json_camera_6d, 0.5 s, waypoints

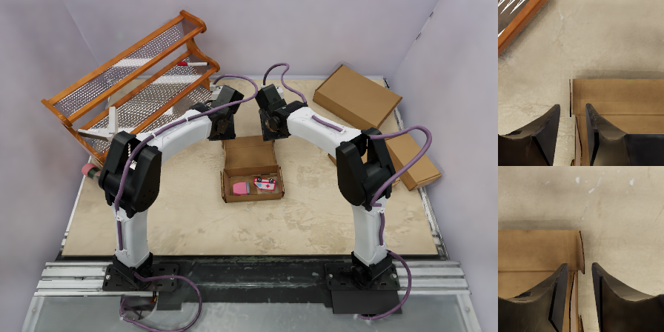R 81 -105 962, -1 -10 99, 99 -13 0, 28. L -89 -105 946, -7 -15 99, 100 -7 6, 28. Camera 861, 1 -48 -88
{"right": {"position": [0.081, -0.105, 0.962], "rotation": [-0.133, -0.986, -0.106, 0.991, -0.133, -0.001], "gripper": 0.028}, "left": {"position": [-0.089, -0.105, 0.946], "rotation": [-0.062, -0.986, -0.152, 0.996, -0.072, 0.060], "gripper": 0.028}}

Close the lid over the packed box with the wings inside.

{"right": {"position": [0.085, -0.129, 0.918], "rotation": [-0.068, -0.987, -0.144, 0.995, -0.077, 0.059], "gripper": 0.028}, "left": {"position": [-0.091, -0.112, 0.911], "rotation": [-0.078, -0.988, -0.136, 0.996, -0.083, 0.037], "gripper": 0.028}}
